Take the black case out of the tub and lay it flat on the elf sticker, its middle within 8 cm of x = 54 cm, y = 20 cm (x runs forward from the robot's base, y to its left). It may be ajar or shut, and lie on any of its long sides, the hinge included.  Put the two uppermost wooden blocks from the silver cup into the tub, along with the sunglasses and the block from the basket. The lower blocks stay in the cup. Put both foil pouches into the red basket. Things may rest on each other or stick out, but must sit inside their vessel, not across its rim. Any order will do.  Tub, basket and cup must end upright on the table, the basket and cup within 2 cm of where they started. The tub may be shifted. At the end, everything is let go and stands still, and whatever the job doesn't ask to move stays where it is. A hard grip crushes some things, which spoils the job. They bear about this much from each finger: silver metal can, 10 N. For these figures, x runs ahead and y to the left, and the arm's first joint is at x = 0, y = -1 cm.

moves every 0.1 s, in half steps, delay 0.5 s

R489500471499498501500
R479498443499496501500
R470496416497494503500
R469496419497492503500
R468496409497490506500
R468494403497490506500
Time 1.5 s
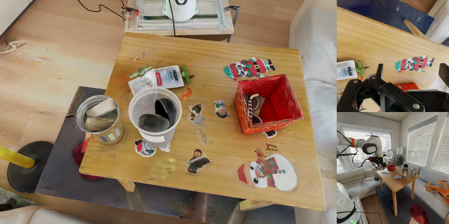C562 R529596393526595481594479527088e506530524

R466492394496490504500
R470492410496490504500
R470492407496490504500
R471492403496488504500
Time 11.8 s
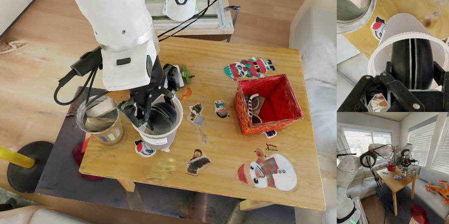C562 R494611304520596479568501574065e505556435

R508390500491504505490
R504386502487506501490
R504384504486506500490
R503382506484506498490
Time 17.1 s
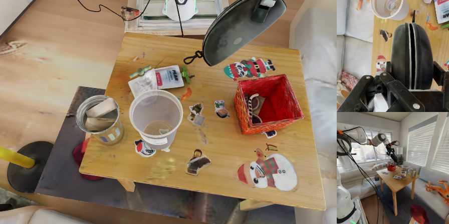C562 R537567334475589462499539592065e520530472

R540556556499468531490
R537558553498470530490
R540564553498470530490
R540566553498470530490
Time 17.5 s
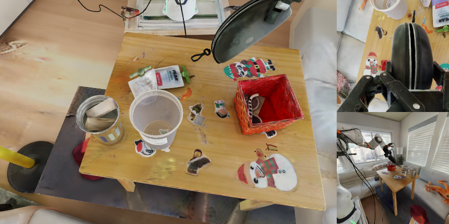C562 R545574340468586460482536592065e520529477

R540568553496472528490
R541570555496472528490
R541570555496470528490
R541568552498470527490
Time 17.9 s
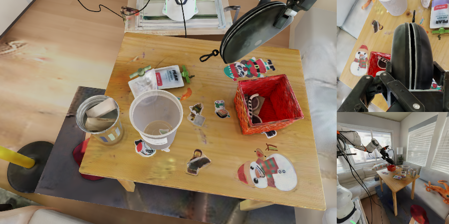C562 R551582346461581457466530589065e521528481

R541568552498470527490
R543568551498472527490
R544568549497472525490
R546572548498472527490
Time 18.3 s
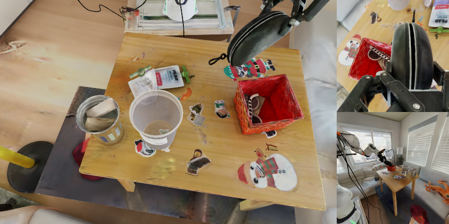C562 R558591352455576454453524585065e522528482

R547576546498470527490
R547576544499472528490
R536578535499476523490
R525574526498482516490
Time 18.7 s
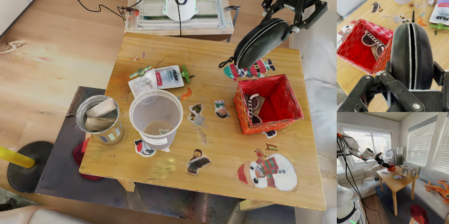C562 R565602359450569448438514577065e524528483

R514566517497488511490
R510556513497490508490
R510548510497490506490
R510536510498490504490
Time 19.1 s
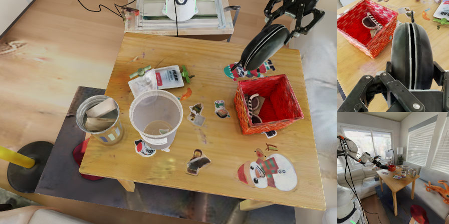C562 R573613366449563442428505569065e526528482

R508530509497492503490
R507526507497492500490
R506526506497494500490
R504528507497494500490
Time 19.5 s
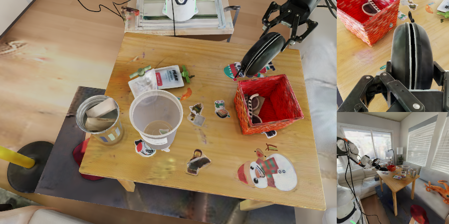C562 R574621368447561441426500567065e529529480

R504524507497494500490
R504522507497492500490
R504522507497492500490
R504518507497492500490
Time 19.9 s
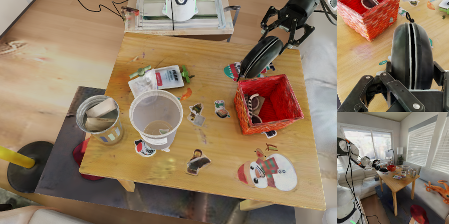C562 R574625368447560441425500566065e530530478

R504514507496494498490
R506512506496494498524
R506510506499494499524
R506510506499492499524
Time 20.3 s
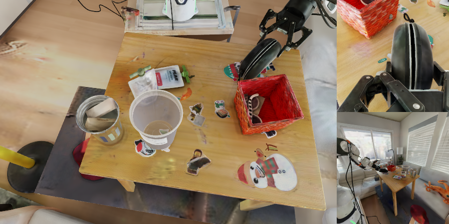C562 R574627368447560440425499566065e531530478

R506510506499492499516
R503508506497494500507
R498504507
R497500506
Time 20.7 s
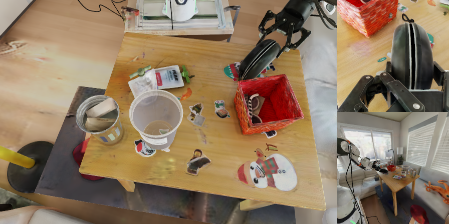C562 R574628368446560440425500567073e531530477

R496496501
R494492500
R496492498
R499494501
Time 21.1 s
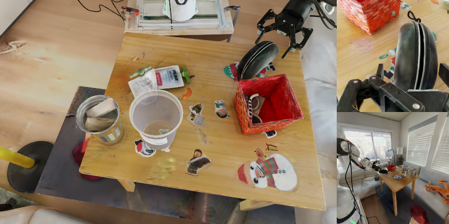C562 R575629369448559438424500564088e531530477

hold
hold
hold
hold
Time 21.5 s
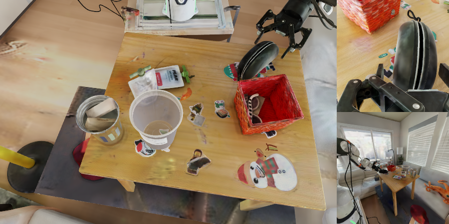C562 R575629369449559438423501564088e531530478

hold
hold
R506462506
R510422513
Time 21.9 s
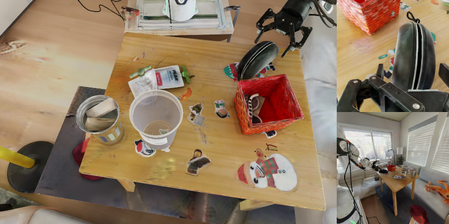C562 R575629369449559438423501564088e530530479

R479404498503502500500
R447398482506504500500
R420422468507506502500
R406448459510506502500
R408470458511504500500
R434488472510502499500
R438490473510502499500
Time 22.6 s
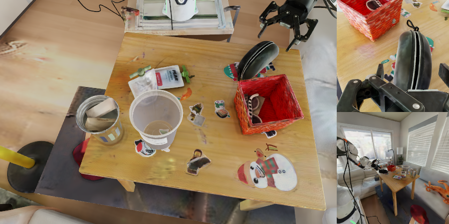C562 R574618369450559437423503564088e527528482

R437488474509502497500
R427484467509502497500
R440488474507500499500
R436486473507500499460
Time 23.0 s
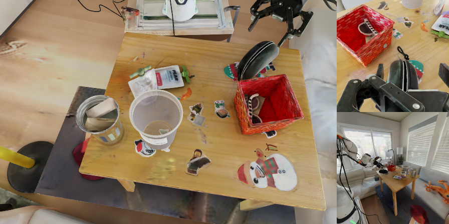C562 R560610361447559439425502566088e522527486

R434484472507500499460
R426480466507500499462
R440484472507500499472
R439484467507502499481
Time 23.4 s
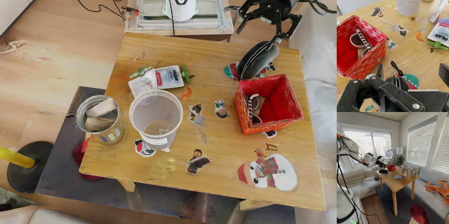C562 R550608356447561441427501568088e520527486

R436482464510502499491
R428480456510504499500
R443482460509502497500
R442484456510504496500
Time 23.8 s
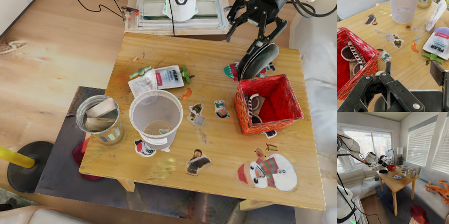C562 R540606352446562443427501569056e518526487

R440486452510506496500
R432486446513508496500
R447492451511506497500
R445496445513506496500
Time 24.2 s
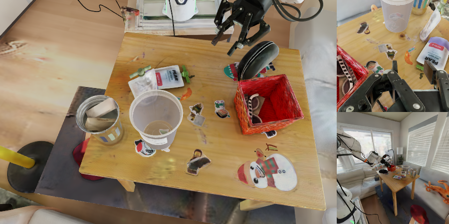C562 R529603348445563445429499570047e516526487

R443498441513508496500
R432496435516510496500
R446498441513508496500
R444498438516508496500
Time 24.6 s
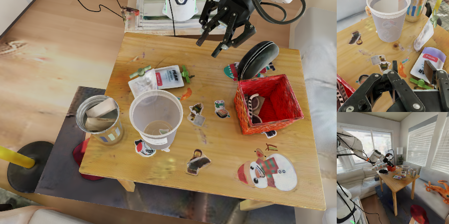C562 R518600344444566449432498573047e515527485

R441500438517510495500
R429498435518514496500
R442500445517512498500
R442502442518514496500
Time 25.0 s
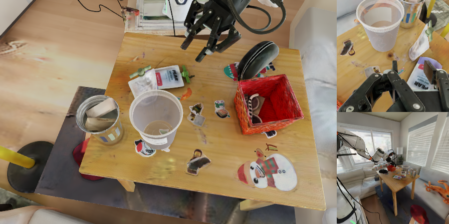C562 R509598338443569455435497576047e515527481

R441504441520516495500
R431502436523518495500
R445504442518514496500
R442508439520514495500
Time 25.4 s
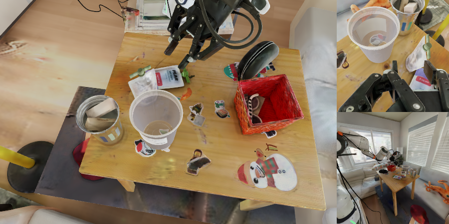C562 R498596332443572461439495579047e516529474

R441510438521514493500
R435508435523516492500
R446508441519512493500
R453510442517512495500
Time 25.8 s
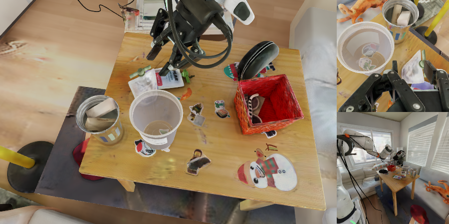C562 R488595327442576470446491583047e516533465

R462512448517510495500
R469512453516508493500
R473514457514506495500
R477516461513506493500
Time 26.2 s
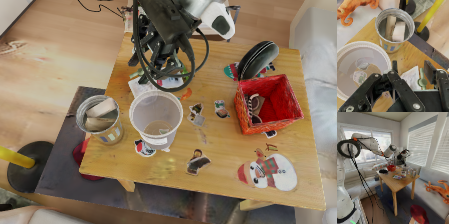C562 R478594321442579480452486587047e516538455

R482516467511504495500
R487516471510504493500
R489516474510502493500
R489518477510502493500
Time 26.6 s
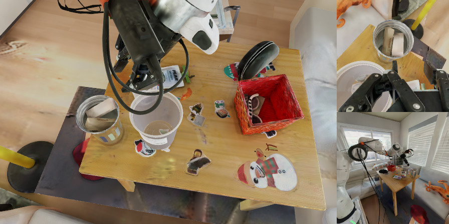C562 R472593316442580487456483588047e515545445

R489518477510502493500
R492520480510502493500
R498522483509500495500
R502522487509498495500
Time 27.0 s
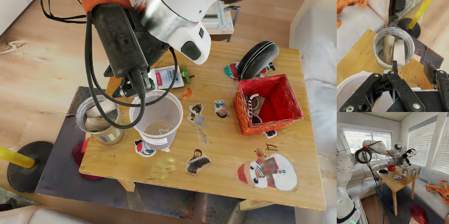C562 R469593314442581491459481589047e514551439

R504522490506498494500
R506522494506498494500
R504520496507498493500
R503516494506498494500
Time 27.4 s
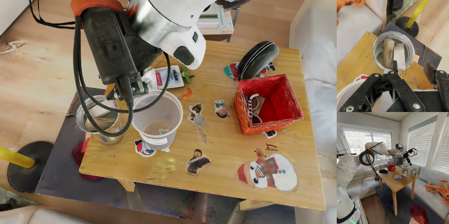C562 R466592312442581493461480590047e514555435

R502508493
R502500493
R503496497
R503494500
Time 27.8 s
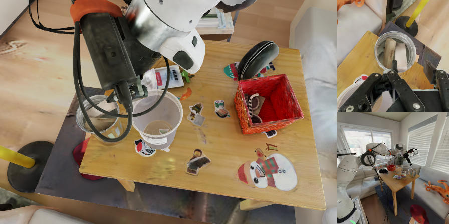C562 R467594312443582495460478589047e513558433

R503496503
hold
hold
hold
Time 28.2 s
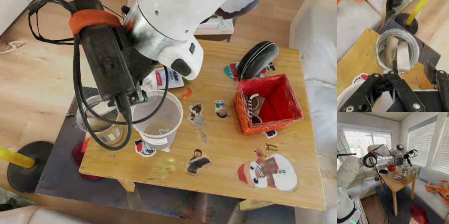C562 R467596311444583495459477588047e513560431

hold
hold
hold
hold
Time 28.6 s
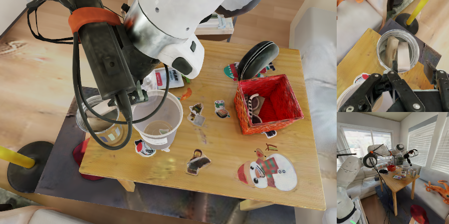C562 R467595310444583495459478588047e513561431

hold
hold
hold
hold
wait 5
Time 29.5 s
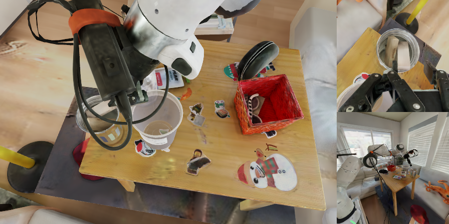C562 R467595311445583496459477588047e513560431

R500500494
R500500494
R490522496500498497500
R479542495503498492500
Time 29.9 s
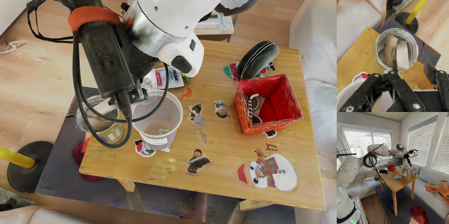C562 R467595311445583496459477588047e513560432

R475556497503498492500
R473560498503498492500
R479552495502498493500
R487544495
R493532496
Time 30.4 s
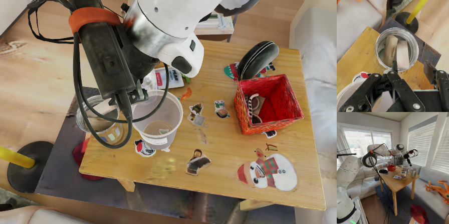C562 R466597311445584496459477588047e512560432

R496524496
R499516496
R500508497
R500504497
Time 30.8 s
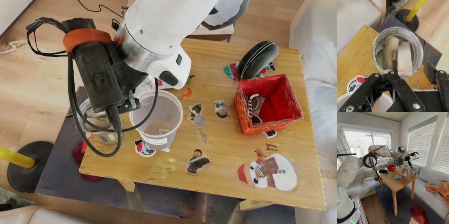C562 R462605311447585497458477588047e511560432

hold
R500502497497500497460
R500502497497500497460
R499502499497500497460
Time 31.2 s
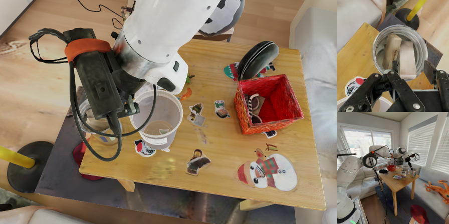C562 R462607311447585497457476587047e511560432

R499502501500500497466
R499502501500500497475
R499502501500500500476
R501502501500500500476
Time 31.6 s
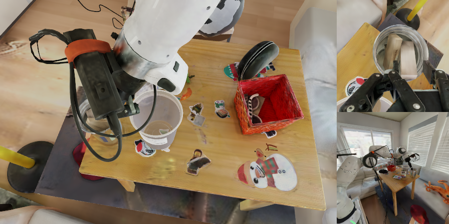C562 R462607311447585497457477587035e510560432

hold
hold
hold
hold
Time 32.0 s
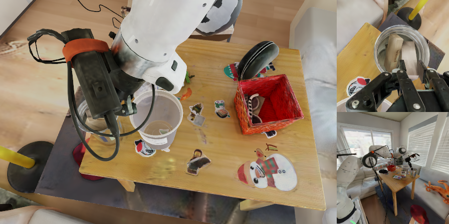C562 R462607311448586496457478588025e510559432

R507480502
R514458500
R514426500
R513400502497500503490
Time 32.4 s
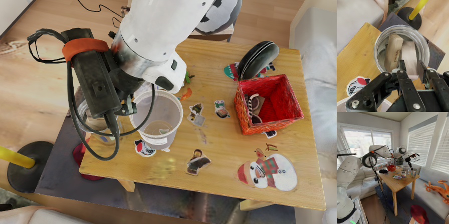C562 R462607311449586496457478588025e510559432

R507416499e502520484
R504446499
R501476499
R501492499
R499494499506498503490
R500494497
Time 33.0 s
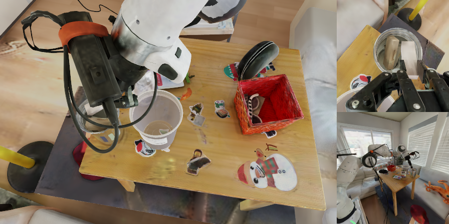C562 R464597311448585494458481588025e510559433

R500492494
R499492490
R499490490
R497488491
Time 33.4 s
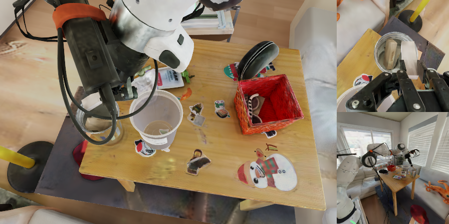C562 R464595312448585494458481588025e511559433

R496488496
R496492498
R499496501
hold
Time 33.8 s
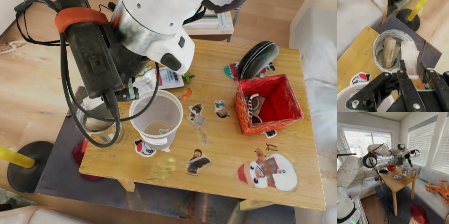C562 R464596311448585495457478588025e511560431

hold
hold
hold
R500502503
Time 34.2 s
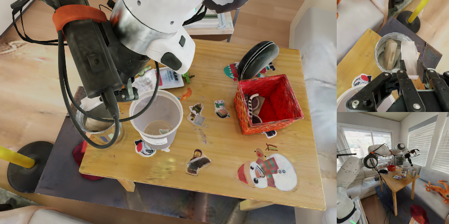C562 R464594311447585495457479588025e511562430

R500502503
R500502503
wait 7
R526488489486510494490
R550480474473518489490
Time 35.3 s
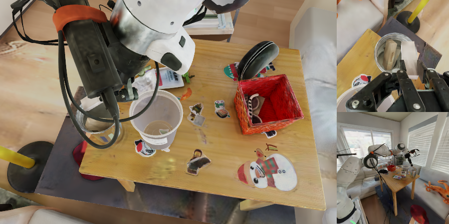C562 R464594311447585495457478588025e511562430

R569472465464528485490
R575466459458532482490
R567468461457536481490
R559472460458538479490
R548476466461540476490
R540480470461540474490
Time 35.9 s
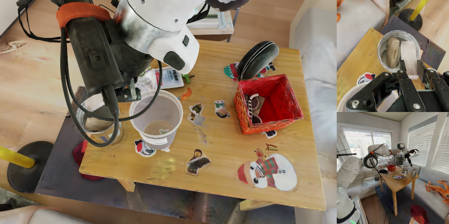C562 R469593309450586492462487592025e512561431

R532482472464540471490e494490508
R527484479468542470490
R520488486471542467490
R514490486473544465490
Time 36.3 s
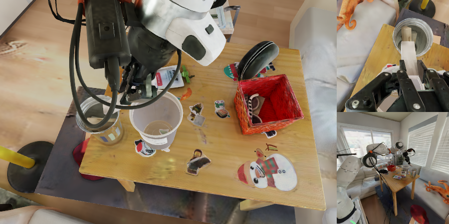C562 R479590305457589484479508597025e513560432

R513492488475544465490
R513492488477542464490
R516492488480542464490
R517492489481542463490
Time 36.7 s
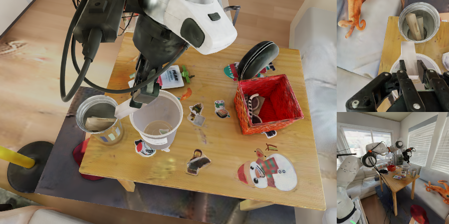C562 R484588302466591478501524597025e513559432

R519492491484542463490
R519492488484542463490
R519490488485542461490
R520490486485542461490
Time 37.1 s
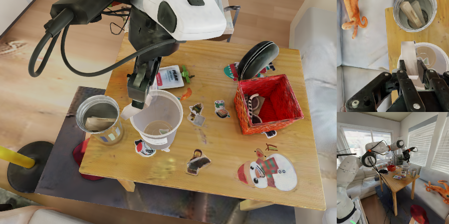C562 R486587301477594474526532591025e511558433

R519490488487544463490
R520490489488544462490
R520492492492544463490
R520492492492544463490
